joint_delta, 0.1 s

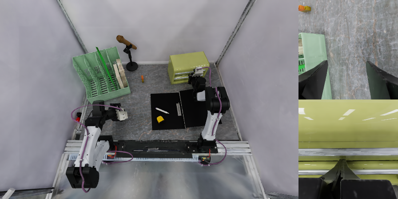R joints 0 119 53 62 -8 1, 541 -278 96, 99 14 -6, 14 -99 -3, 0. L joints 2 39 30 -39 40 81, 219 227 132, 53 -63 -57, -80 -14 -59, 61. Camera -165 7 948, 49 3 -87, 1 -100 -3

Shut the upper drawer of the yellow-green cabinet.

R501502506506497502500 L500500500500500500501
